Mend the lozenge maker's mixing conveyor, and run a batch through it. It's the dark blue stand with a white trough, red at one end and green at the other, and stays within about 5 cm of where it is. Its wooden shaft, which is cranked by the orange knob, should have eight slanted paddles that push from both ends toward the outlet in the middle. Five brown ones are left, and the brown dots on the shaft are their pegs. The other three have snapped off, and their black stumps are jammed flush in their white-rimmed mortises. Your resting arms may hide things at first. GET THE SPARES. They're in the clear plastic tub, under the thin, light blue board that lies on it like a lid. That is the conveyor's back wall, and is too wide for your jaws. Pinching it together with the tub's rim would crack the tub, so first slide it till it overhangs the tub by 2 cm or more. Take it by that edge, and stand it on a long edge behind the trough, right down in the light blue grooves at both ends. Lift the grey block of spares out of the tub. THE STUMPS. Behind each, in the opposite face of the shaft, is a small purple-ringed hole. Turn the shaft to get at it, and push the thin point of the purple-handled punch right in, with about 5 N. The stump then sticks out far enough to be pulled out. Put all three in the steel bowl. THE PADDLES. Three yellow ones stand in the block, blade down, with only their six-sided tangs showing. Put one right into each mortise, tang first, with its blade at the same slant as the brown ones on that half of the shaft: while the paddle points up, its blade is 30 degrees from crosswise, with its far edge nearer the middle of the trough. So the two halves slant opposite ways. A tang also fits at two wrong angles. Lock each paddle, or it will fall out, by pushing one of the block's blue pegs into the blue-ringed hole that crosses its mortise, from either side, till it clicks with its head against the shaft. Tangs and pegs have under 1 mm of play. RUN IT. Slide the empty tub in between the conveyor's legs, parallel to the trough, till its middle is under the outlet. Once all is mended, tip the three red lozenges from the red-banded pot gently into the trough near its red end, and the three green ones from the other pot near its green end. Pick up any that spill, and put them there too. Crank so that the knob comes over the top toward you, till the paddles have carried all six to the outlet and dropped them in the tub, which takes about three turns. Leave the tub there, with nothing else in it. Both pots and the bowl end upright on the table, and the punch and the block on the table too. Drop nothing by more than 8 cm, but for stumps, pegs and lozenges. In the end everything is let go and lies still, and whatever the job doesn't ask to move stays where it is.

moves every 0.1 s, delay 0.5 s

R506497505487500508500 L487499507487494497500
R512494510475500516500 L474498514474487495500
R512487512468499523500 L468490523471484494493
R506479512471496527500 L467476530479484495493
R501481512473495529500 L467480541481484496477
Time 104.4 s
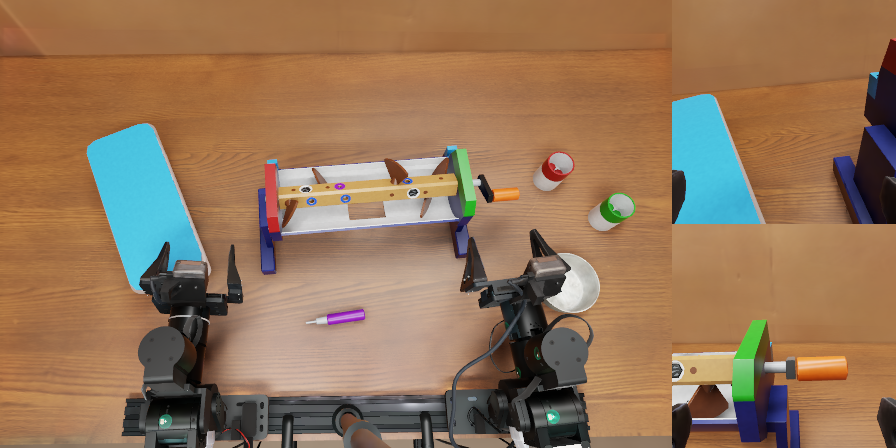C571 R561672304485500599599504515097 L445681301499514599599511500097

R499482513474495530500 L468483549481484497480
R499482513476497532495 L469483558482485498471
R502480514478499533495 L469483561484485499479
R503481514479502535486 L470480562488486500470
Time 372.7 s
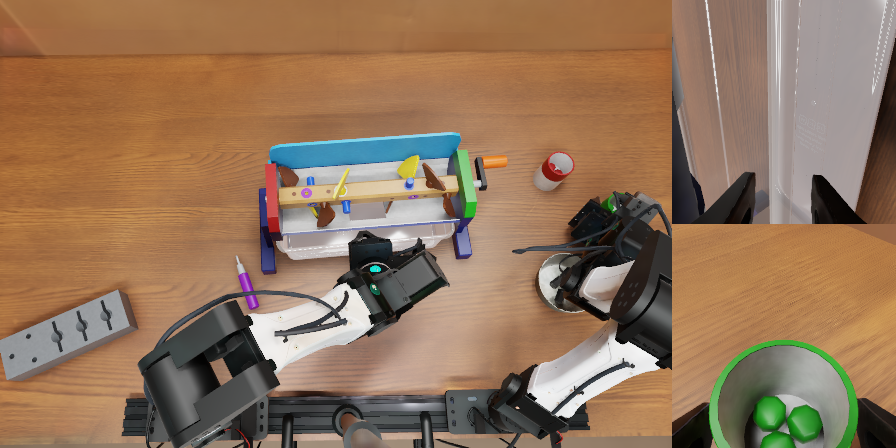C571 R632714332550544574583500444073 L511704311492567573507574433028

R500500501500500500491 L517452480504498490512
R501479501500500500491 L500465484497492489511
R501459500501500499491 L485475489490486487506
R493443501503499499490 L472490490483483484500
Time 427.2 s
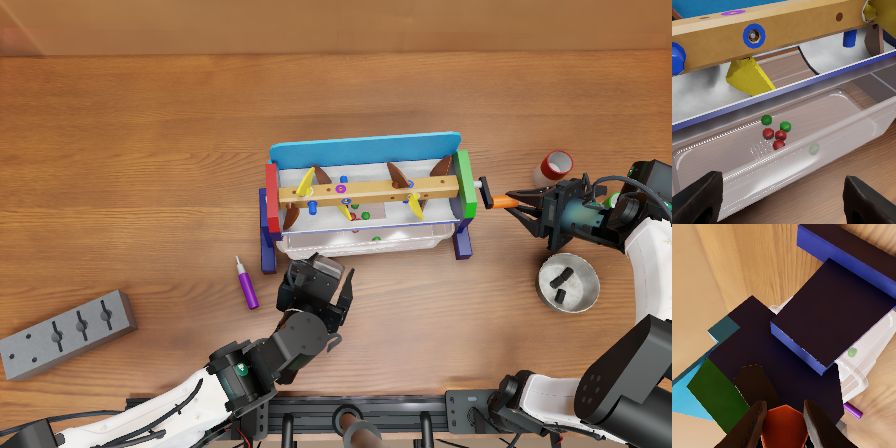C571 R569683322432554549506572430021 L498688296537539584591500459060

R498499527502499498490
R498494528503499498490
R498491529504499498490
R497489529504499498490
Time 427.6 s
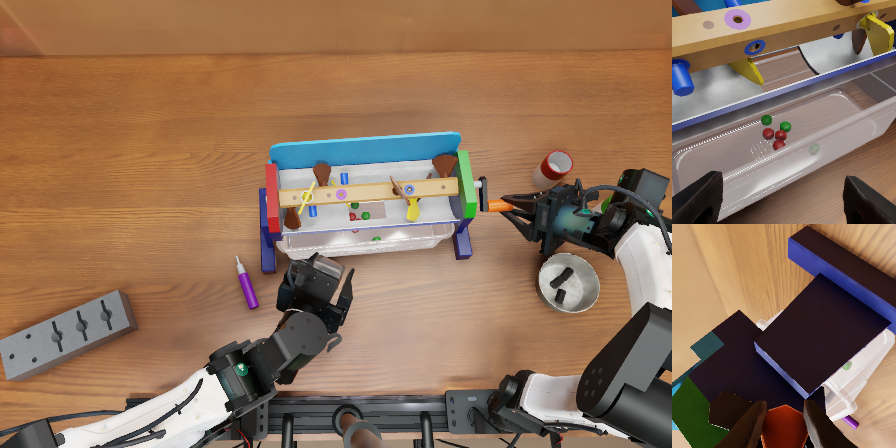C571 R569690324432553550506572431021 L498688296537539584591500459060

R498488525504499499490
R498486520505499499490
R498486517505499499490
R499489513504499499525
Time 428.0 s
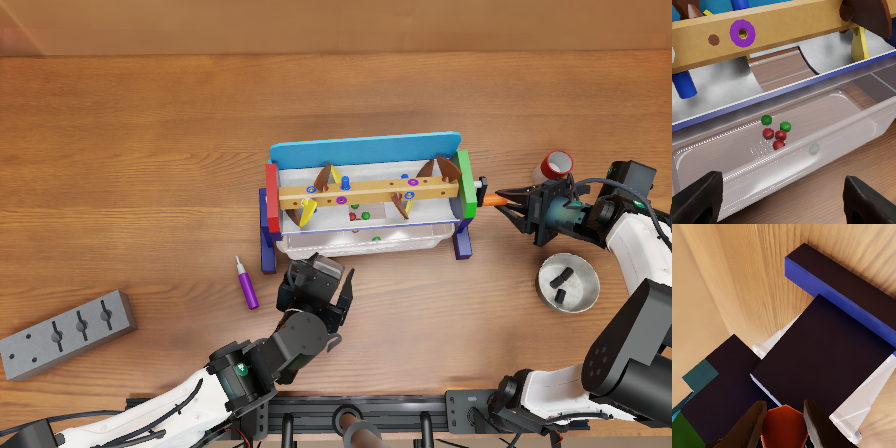C571 R569693329432554549506571430021 L498688296537539584591500459060

R499491511503499499525
R500494509502500500515
R502496507
R502498505500502501500
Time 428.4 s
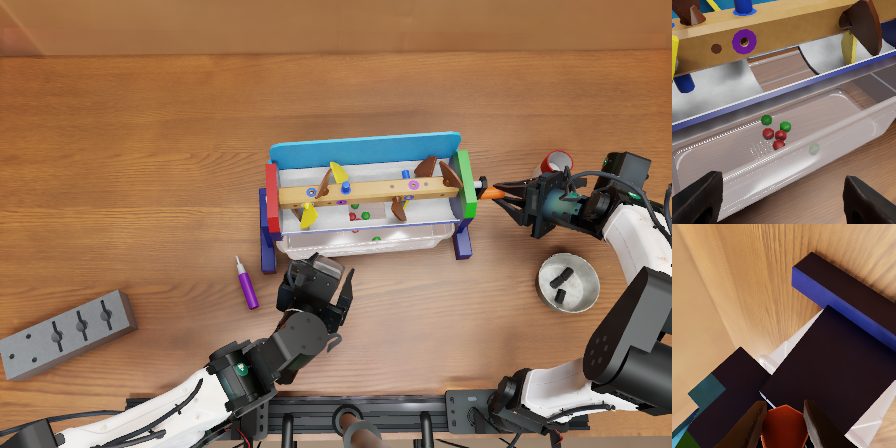C571 R568693331432555548506570429021 L498688296537539584591500459060

R502499504
R501500503498502502500
R501499503498502502500
R502499504498502502500
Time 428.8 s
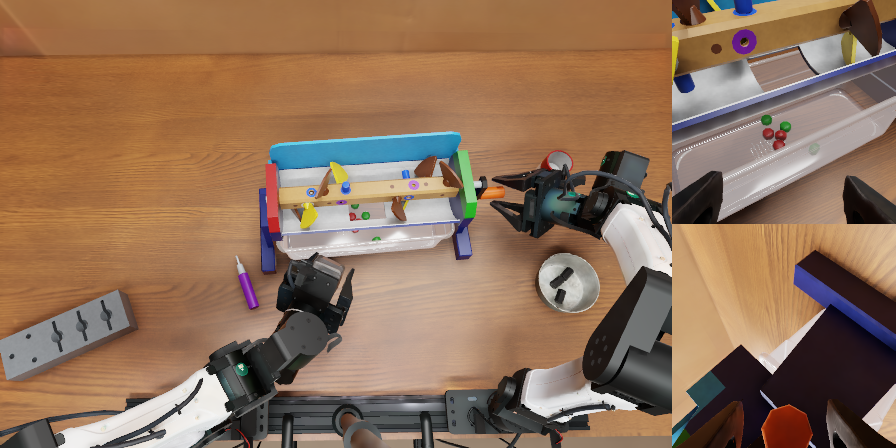C571 R568693332432555548508572431045 L498688296537539584591500459060

R502499504498502502500
R502499504498502502500
R501498504499502502500
R501498504
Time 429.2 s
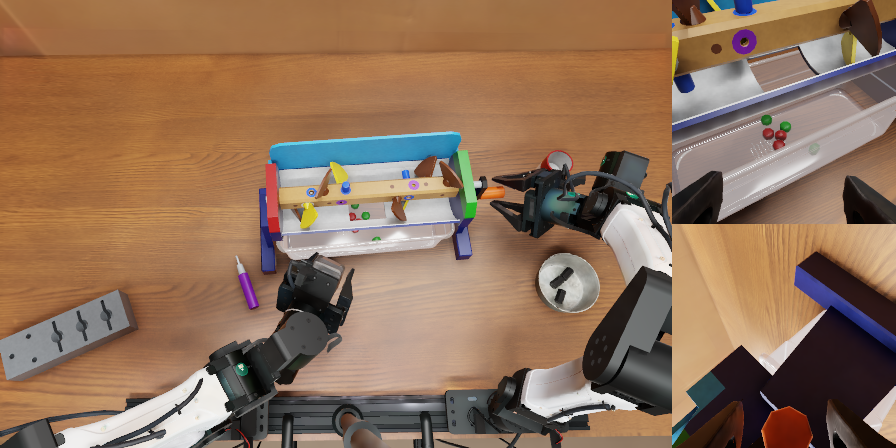C571 R568693332432555548509572431045 L498688296537539584591500459060

R502497503
R501497503
R501497503
R501497503
R501497502
R500497502
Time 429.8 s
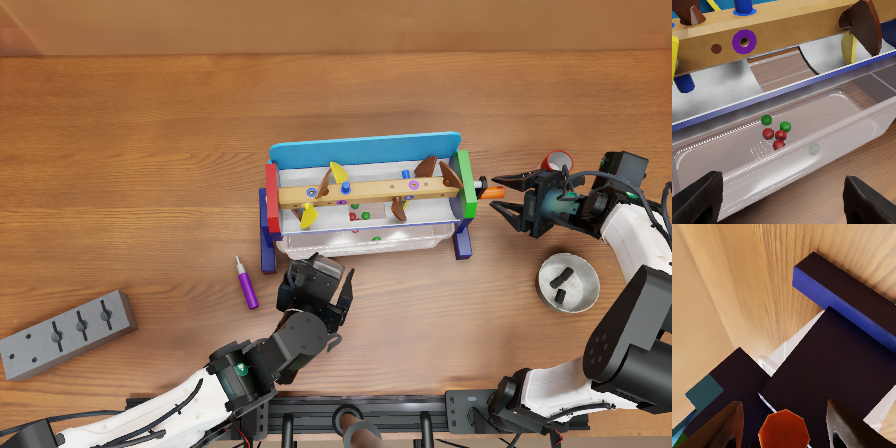C571 R568694332432555548507571430045 L498688296537539584591500459060

R500497502
R500497502
R500498501
hold
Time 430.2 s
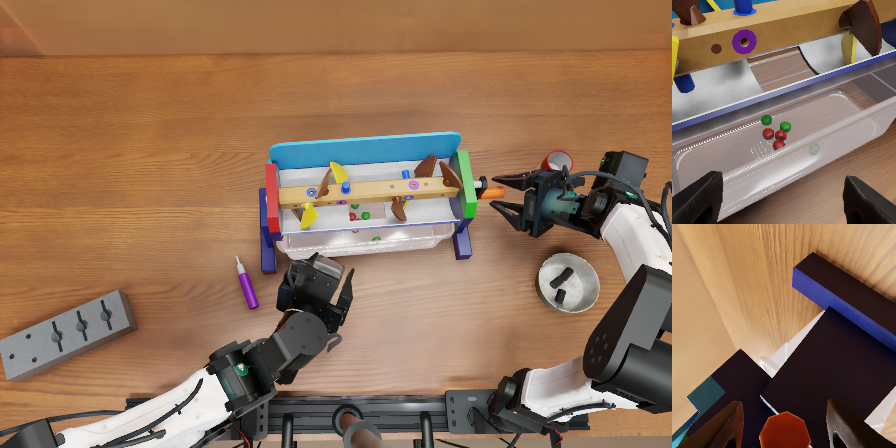C571 R568694332432555548506570429045 L498688296537539584591500459060

hold
hold
R514484497502500498508
R527469493504500497508
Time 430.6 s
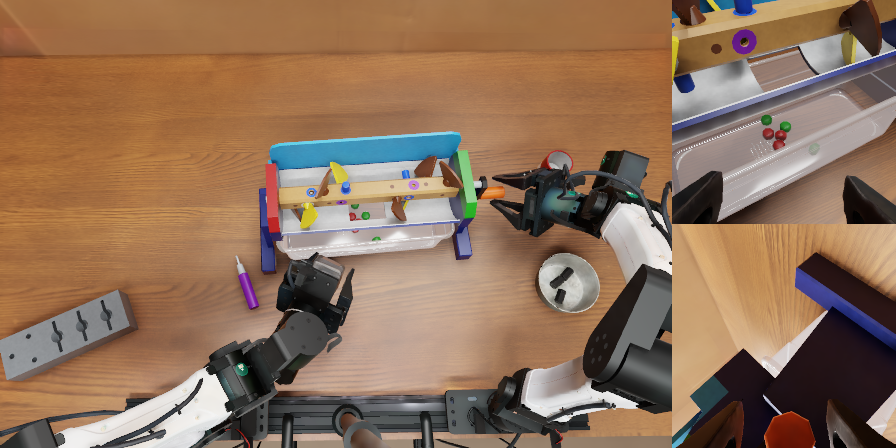C571 R568693332432554549506571430045 L498688296537539584591500459060

R528472491505500497512
R520481491507498496508
R509490488505497497500
R507492489504497497500
R506492491504498498500
R506492492504498498500
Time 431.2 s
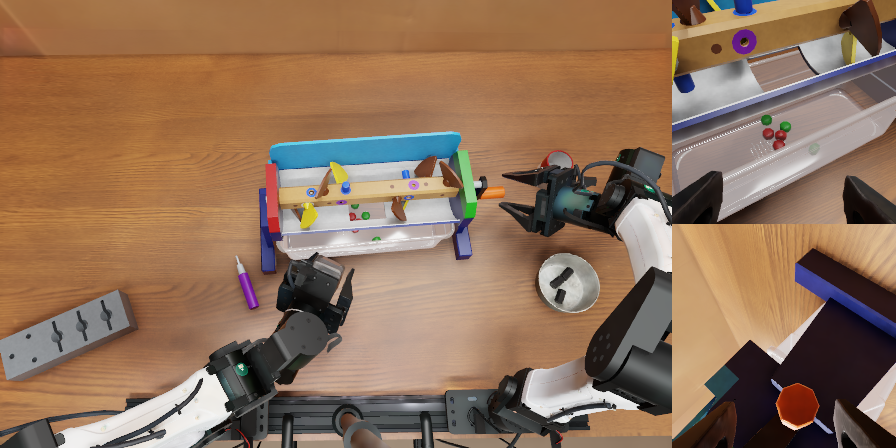C571 R572689331432555548504569427054 L498688296537539584591500459060

R505493492503498498500
R506493492503498498500
R504494494503498498500
R503495496503499498500
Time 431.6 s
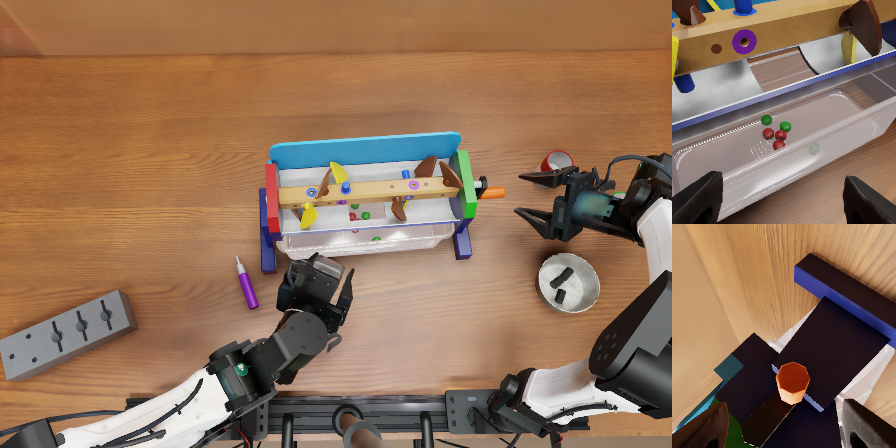C571 R576687328432555548504569428060 L498688296537539584591500459060

R501496497502499499500
R500496497
R500496497
R501496498
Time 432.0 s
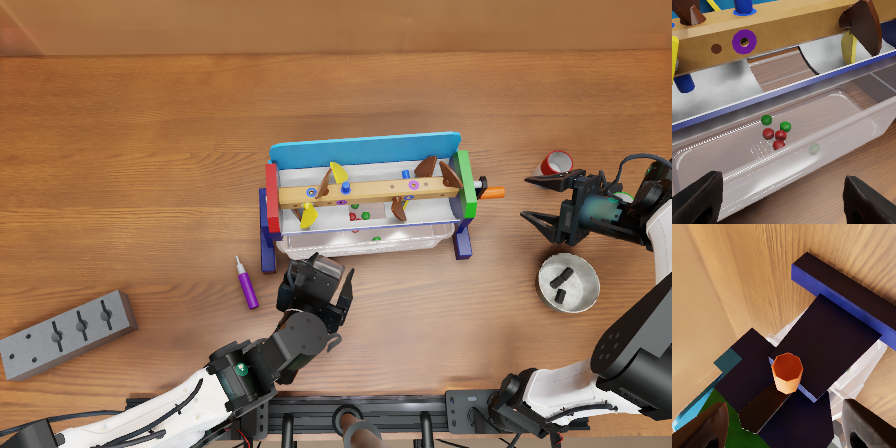C571 R578685326431555548505570428060 L498688296537539584591500459060

R501497498
R500497499
R500497499
R499497499
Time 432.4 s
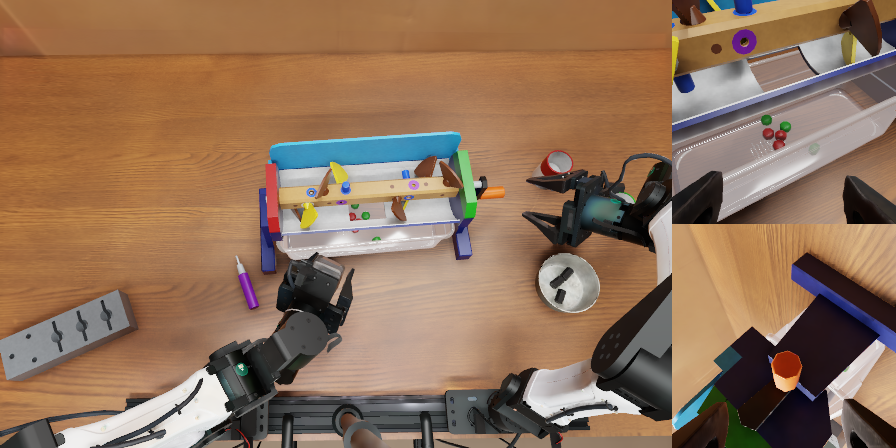C571 R579685325431555548506570429060 L498688296537539584591500459060

R500497499
R500498500
hold
hold
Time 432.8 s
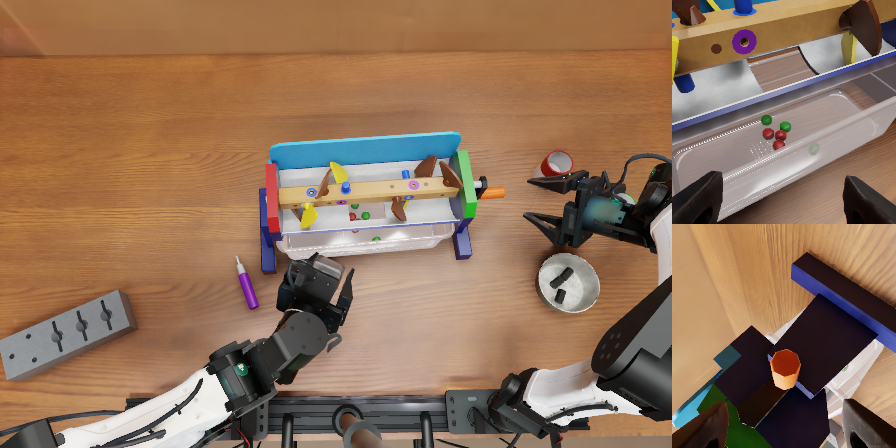C571 R579685325431554548506571429060 L498688296537539584591500459060

hold
hold
hold
hold
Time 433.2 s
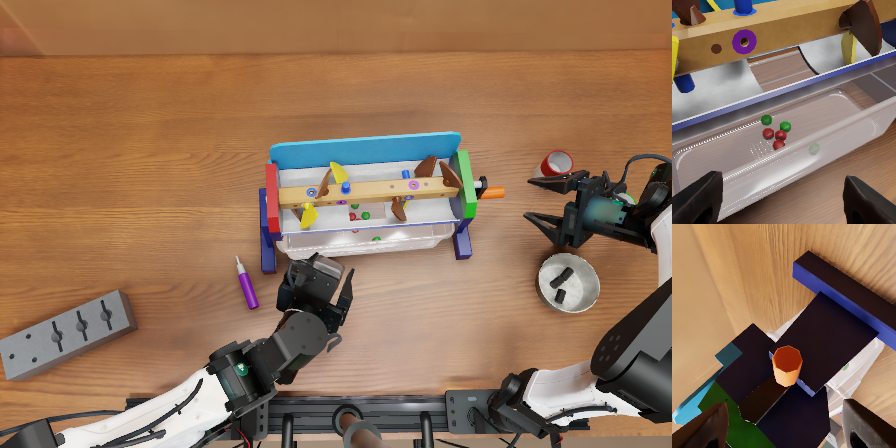C571 R579684325431554548507571430060 L498688296537539584591500459060

hold
hold
hold
hold
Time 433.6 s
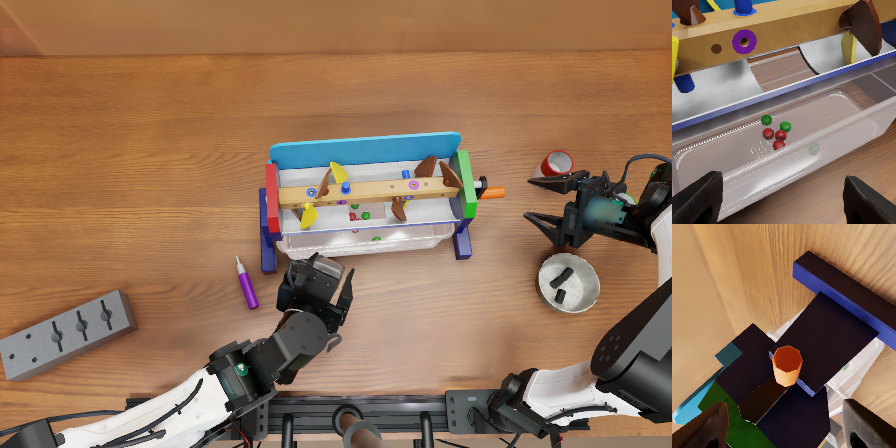C571 R579684325431554548507571430060 L498688296537539584591500459060

hold
hold
hold
hold
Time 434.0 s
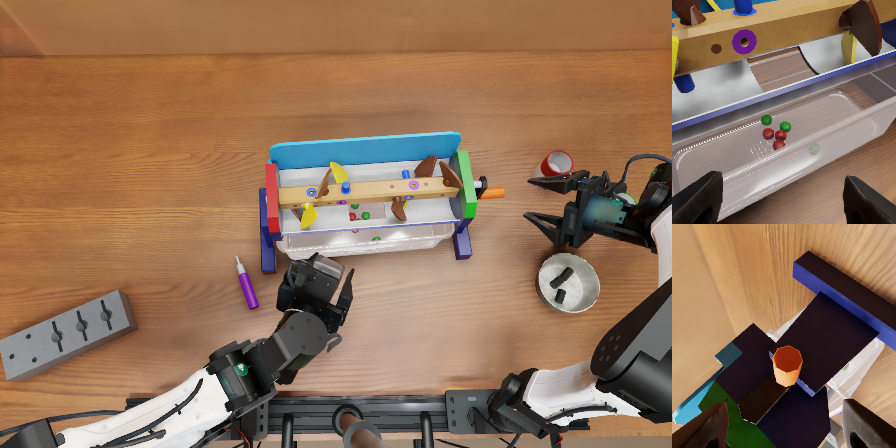C571 R579684325431554548507571430060 L498688296537539584591500459060

done
